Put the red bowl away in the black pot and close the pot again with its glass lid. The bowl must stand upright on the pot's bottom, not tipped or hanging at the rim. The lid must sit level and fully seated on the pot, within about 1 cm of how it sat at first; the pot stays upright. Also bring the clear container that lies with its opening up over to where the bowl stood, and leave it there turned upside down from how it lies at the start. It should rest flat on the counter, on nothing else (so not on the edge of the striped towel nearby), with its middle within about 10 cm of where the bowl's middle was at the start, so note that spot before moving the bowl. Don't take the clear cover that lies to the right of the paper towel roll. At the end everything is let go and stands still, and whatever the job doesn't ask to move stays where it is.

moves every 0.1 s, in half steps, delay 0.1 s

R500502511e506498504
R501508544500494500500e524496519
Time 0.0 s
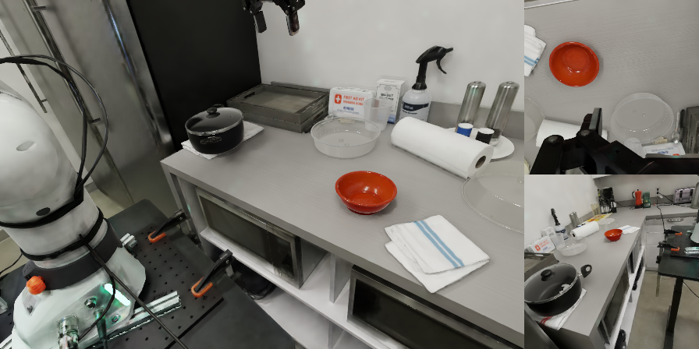C534 R501522406515597518434497575085e401445319

R500520594501486497500e550494544
R497536656501476497500e578494576
R486556714501468497500e603500614
R469578762501462497500e614510652
R477564702500474500500e589512628
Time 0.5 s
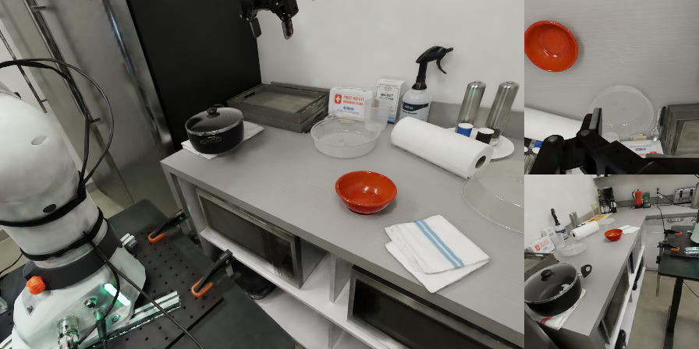C534 R497529431515596522423498564085e409445329

R455584723500472500500e583528649
R425602746502466499500e570546670
R438576694502474499500e550540633
R399604720502468499500e537560657
R367628731504464499500e518580674
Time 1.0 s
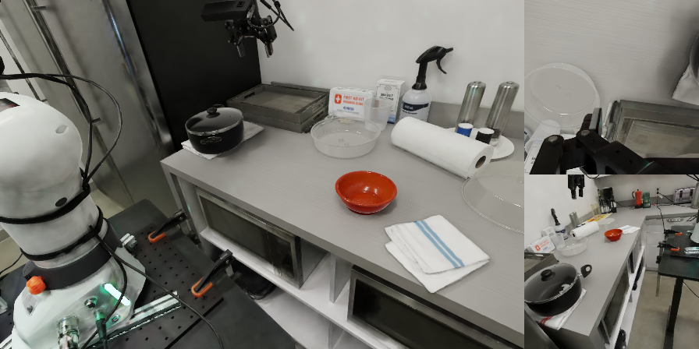C534 R482547470511596524412499547085e420451354

R396600678504474499500e508568635
R367624684503470497500e494586647
R349636676503468497500e476598647
R324646672505466496500e461610644
R369610626503476497500e467588608
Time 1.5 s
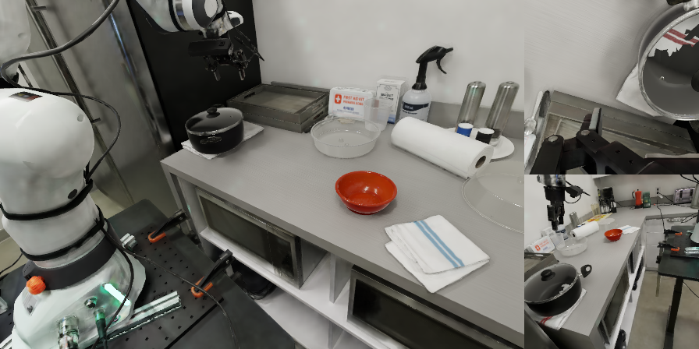C534 R452571502506596528403499526085e420463377

R379602605503478497500e461586593
R405582583503482497500e466574572
R430558566506486498500e472558553
R459532547504492499500e481540535
R487512530
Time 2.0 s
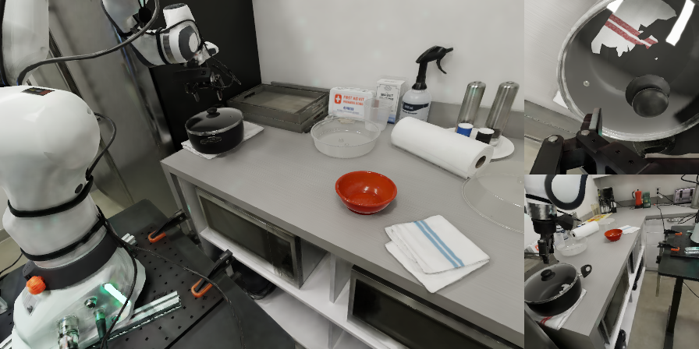C534 R430589515504595529401500514085e414475391

R503496520
R507490514
R503492509
R498496507
R497502503
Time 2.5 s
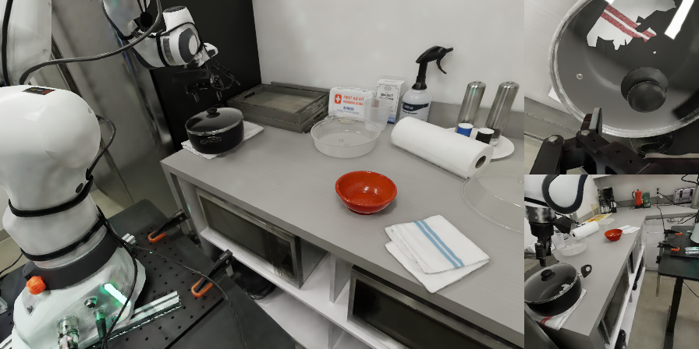C534 R431588518504595531401500514085e413478393

R496504499
R497504499
hold
hold
hold
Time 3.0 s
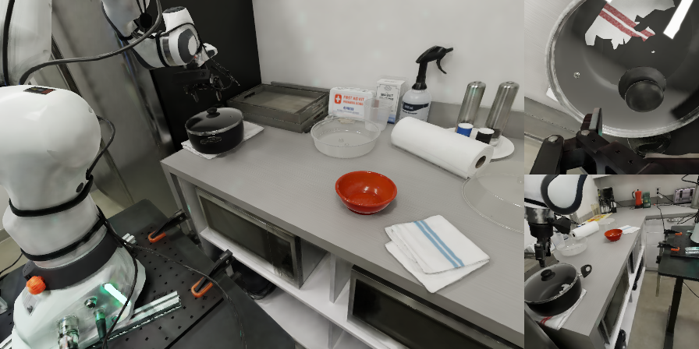C534 R431588518504595530401500514085e413478393

hold
hold
hold
R500520506500500500492
R500538513500500500491
R500550517500500500493
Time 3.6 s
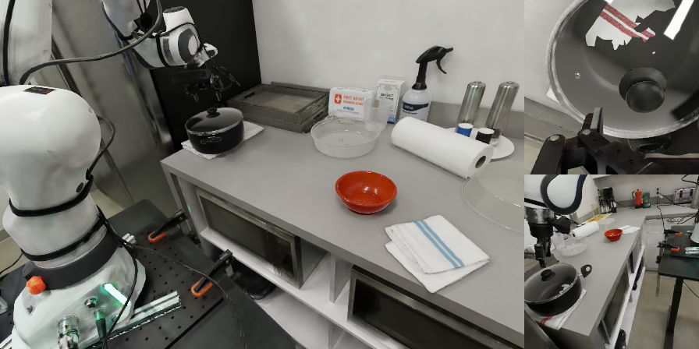C534 R431590518504595530401500514076e413479394

R500542519
R499536522502500499492
R500530523504500501492
R499524522504500501494
R499522522
